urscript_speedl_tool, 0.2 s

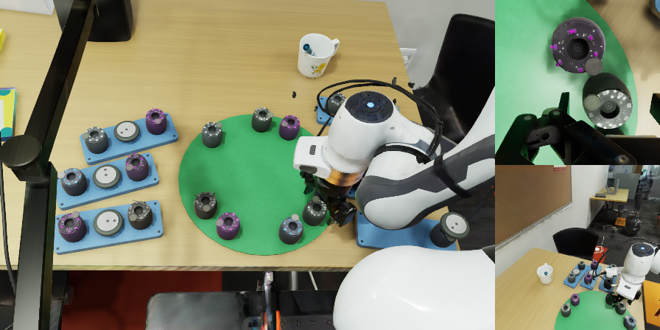R 229 829 427, 0 100 1, 52 1 -85, 81. Camera 877, 7 84 54, 100 -9 0

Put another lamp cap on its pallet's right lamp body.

speedl(in_tool([0.117, 0.005, -0.086, 0.02, 0.00, 0.40]), a=5)
rq_move(19)
